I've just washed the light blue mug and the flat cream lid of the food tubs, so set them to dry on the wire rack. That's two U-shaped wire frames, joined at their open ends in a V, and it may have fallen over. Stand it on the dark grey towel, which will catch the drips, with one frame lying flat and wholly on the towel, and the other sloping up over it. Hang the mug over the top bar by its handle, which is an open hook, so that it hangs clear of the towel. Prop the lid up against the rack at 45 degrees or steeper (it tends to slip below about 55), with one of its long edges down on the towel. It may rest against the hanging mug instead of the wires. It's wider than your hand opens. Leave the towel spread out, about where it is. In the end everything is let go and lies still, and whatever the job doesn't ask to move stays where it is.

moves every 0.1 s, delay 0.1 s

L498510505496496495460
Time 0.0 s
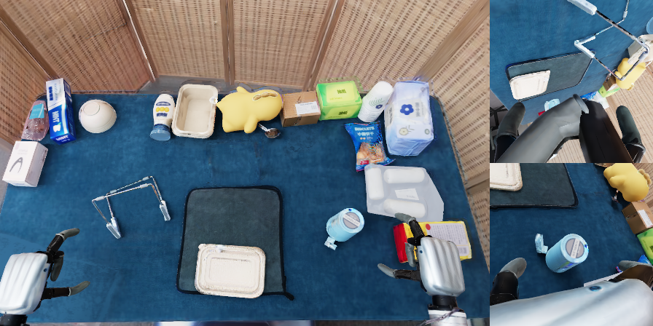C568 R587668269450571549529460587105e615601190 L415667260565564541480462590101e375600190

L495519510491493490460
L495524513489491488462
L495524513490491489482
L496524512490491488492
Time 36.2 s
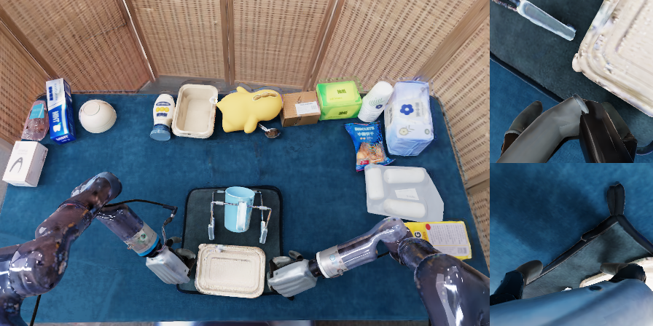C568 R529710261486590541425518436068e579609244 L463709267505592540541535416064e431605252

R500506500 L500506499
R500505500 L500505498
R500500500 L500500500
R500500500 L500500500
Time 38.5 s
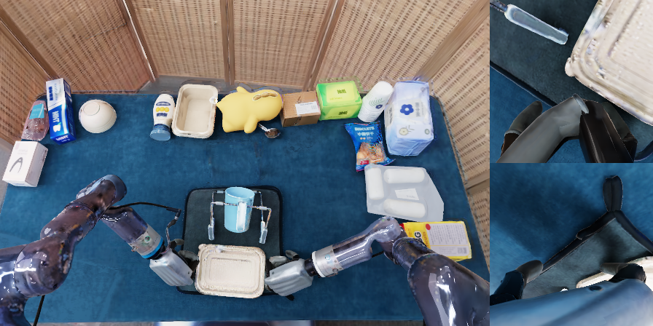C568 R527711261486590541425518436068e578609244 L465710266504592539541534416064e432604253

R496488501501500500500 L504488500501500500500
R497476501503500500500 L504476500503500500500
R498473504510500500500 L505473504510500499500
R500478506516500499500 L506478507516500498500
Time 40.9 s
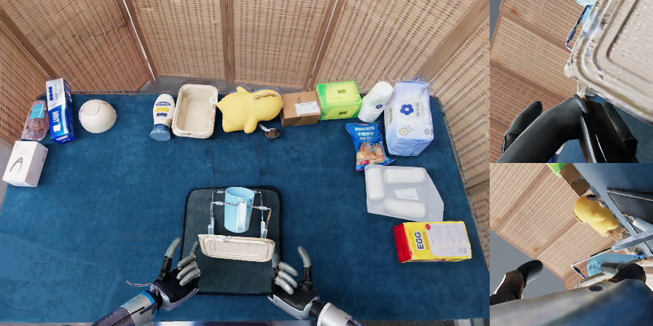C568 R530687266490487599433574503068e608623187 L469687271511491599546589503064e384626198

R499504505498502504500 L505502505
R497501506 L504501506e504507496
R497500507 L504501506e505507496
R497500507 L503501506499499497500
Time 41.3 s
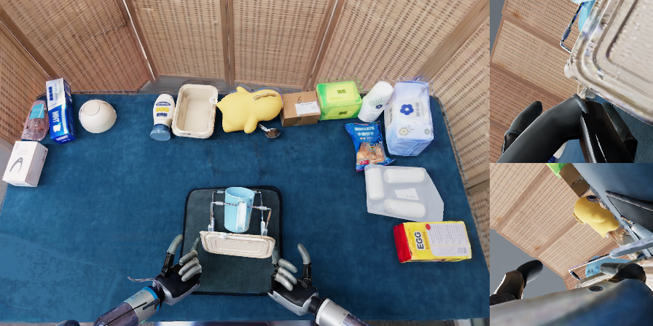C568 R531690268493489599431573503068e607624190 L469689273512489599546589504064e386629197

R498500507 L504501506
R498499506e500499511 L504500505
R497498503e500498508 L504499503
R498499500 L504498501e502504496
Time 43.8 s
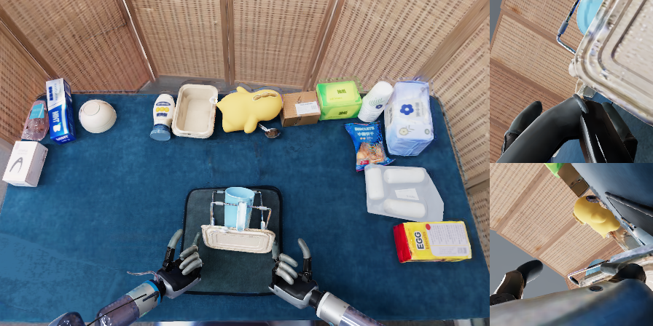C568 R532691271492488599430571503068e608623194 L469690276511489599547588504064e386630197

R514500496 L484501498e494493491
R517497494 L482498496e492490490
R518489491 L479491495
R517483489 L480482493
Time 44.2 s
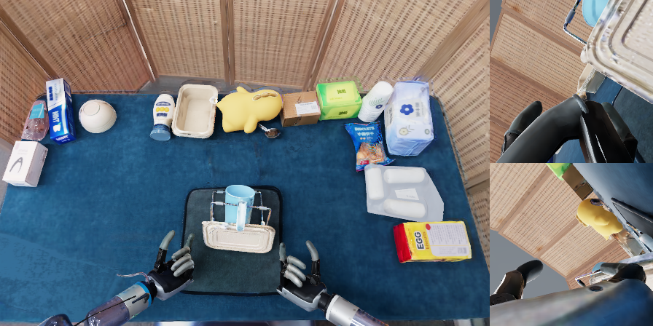C568 R537689268492488599430572503068e610618193 L463688275511489599547588504064e383625194

R517479489 L479479492
R519479488 L478479492
R518478488 L479478492
R518478488 L479478492
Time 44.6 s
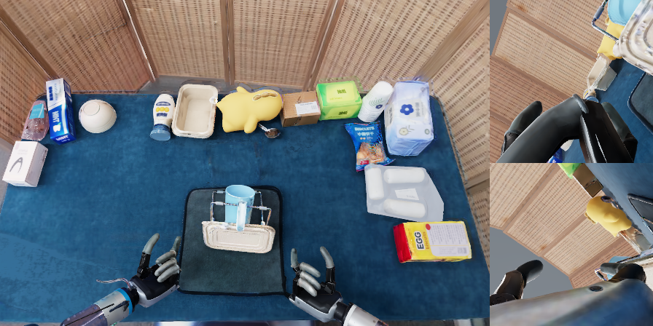C568 R544679264492488599430571503068e613609189 L456679271511489599547588504064e378615192

R511487493 L486487495
R505497498 L493497499
R502501500 L497501500
R502501499 L498501500
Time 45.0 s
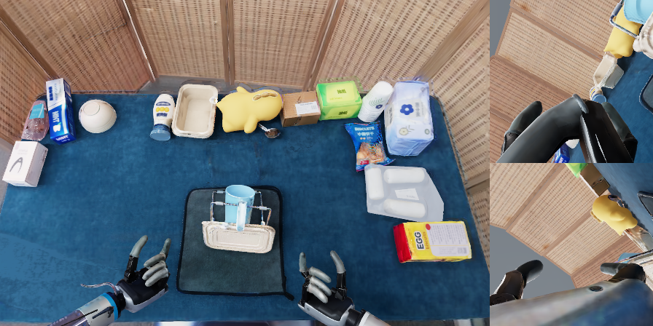C568 R546676262492488599430571503068e615604187 L453676270511489599547588504064e376608190

R502501499 L498501500
L498501500
L498501500
L498501500
hold
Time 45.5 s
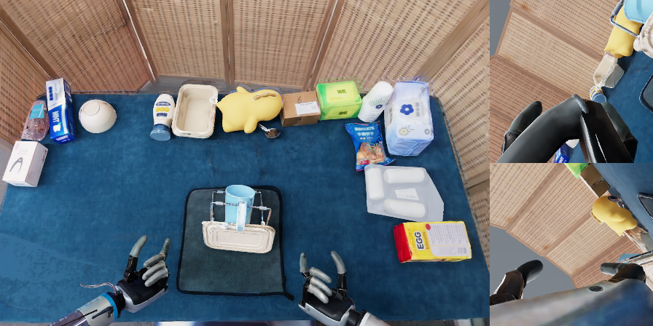C568 R546676262492488599430572503068e615603187 L453676270511489599547588504064e376608190

hold
hold
hold
hold
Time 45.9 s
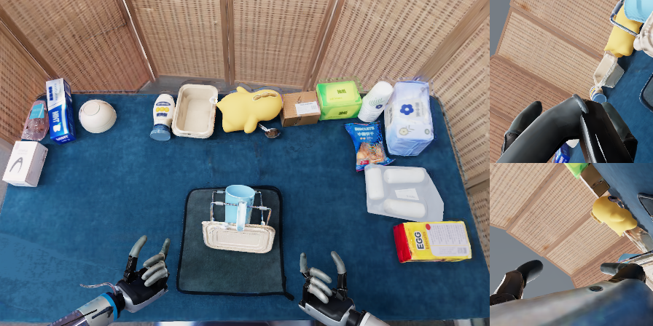C568 R546676262492488599430572503068e615603187 L452676270511489599547588504064e376608190

hold
hold
hold
hold
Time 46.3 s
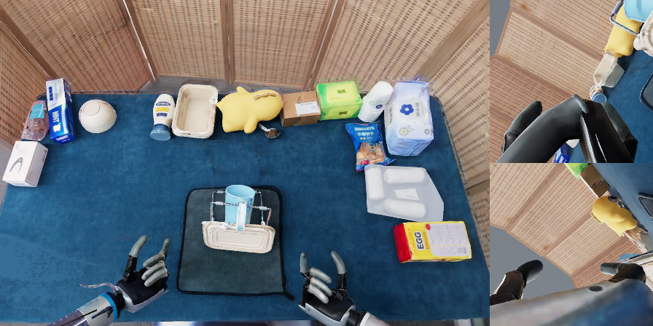C568 R546676262492488599430572503068e615603187 L452676270511489599547588504064e376608190

done
